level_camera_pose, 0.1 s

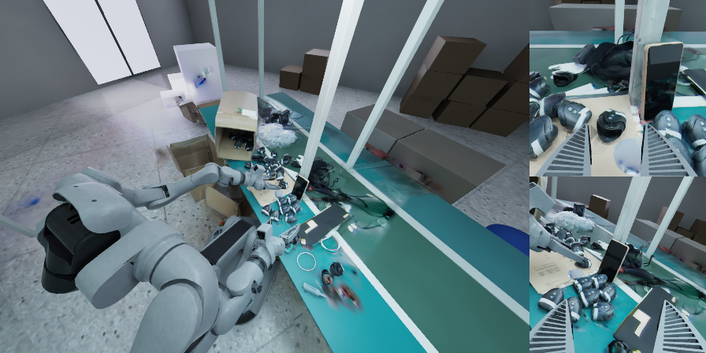R 89 685 361, 45 40 80, 89 -31 -35, 119. L 74 784 677, 78 53 33, 40 -2 -92, 72. Camera 871, 1 73 68, 100 -1 0
R522671340545540580589469465119 L519696419578553533540498408072

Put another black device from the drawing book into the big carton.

L521698421578553532538499408074
